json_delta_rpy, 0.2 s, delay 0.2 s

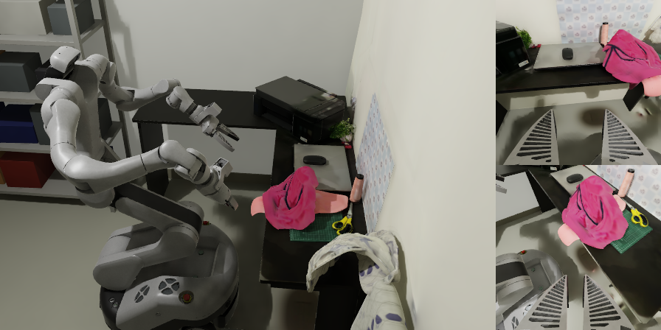R 355 -258 175, 29 47 -84, 85 -53 0, 27. L 302 273 106, 76 -10 -64, -12 -99 0, 86. Base. Camera 534 -1542 1236, -8 82 -56, 100 9 0

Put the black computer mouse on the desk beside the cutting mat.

{"left": {"grip": 0.71}, "base": {"forward": 9.7, "left": -1.0, "turn_left": 0.2}}
